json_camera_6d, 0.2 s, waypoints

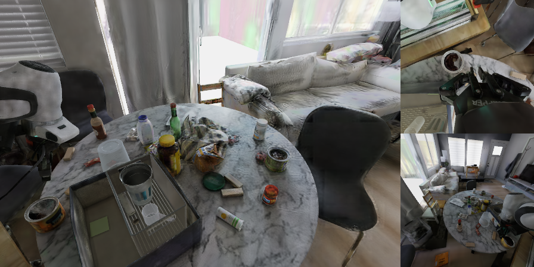R -483 131 614, -30 84 44, -51 -54 68, 21. Camera 584, 0 -81 -59
{"arm": {"position": [-0.483, 0.131, 0.614], "rotation": [-0.808, 0.019, -0.589, -0.505, -0.536, 0.676], "gripper": 0.021}}

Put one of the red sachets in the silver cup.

{"arm": {"position": [-0.488, 0.100, 0.635], "rotation": [-0.760, 0.046, -0.648, -0.589, -0.471, 0.657], "gripper": 0.021}}
